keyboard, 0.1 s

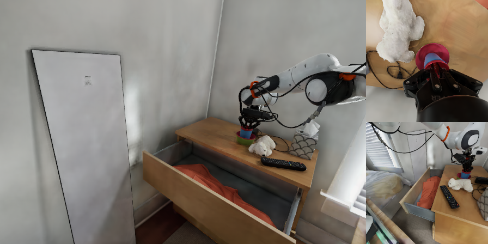R 436 429 1040, -1 99 15, -93 -6 36, 15. Camera 507, 3 36 93, 100 -7 0

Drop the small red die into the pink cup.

> z15
